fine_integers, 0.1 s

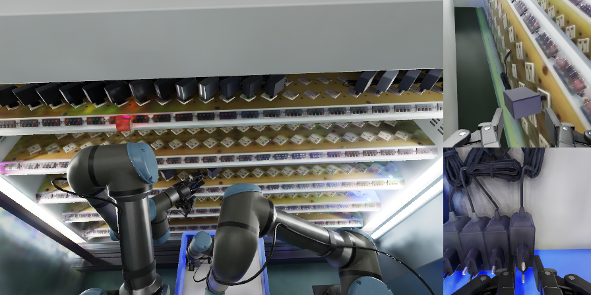R 257 185 -273, 2 26 -97, -100 6 0, 24. L 513 96 77, 67 -66 -34, -17 31 -93, 54. Camera -81 10 948, 67 0 -74, -3 -100 -2
25676,18492,-27318,-20156,21378,2643,2431,51271,9604,7692,-7555,21057,-14119,5390

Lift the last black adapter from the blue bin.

25707,18431,-27742,-20159,21418,2603,2428,51250,9581,7781,-9179,20879,-14857,5383
